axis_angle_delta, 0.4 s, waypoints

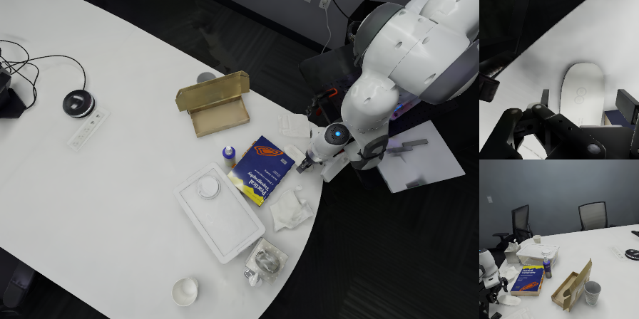R 316 97 25, 0 -1 -100, 94 33 0, 79. Camera 698 256 1096, -11 -26 -96, -92 39 0

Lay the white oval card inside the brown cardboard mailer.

position: 0.3 0.2 -1.8; rotation: 0.66 0.30 -0.69 0.9; gripper: 6.8
